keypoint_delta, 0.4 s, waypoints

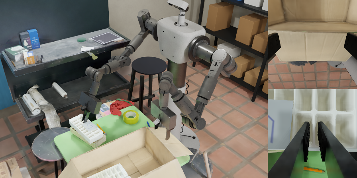R -323 1220 1419, -32 90 -31, -69 0 72, 11. L 155 1090 1168, 1 100 0, -53 0 85, 94. Camera 1341, 0 56 83, 100 0 0

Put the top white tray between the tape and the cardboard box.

R497454504492500508507500492 L500500500500501500500501500
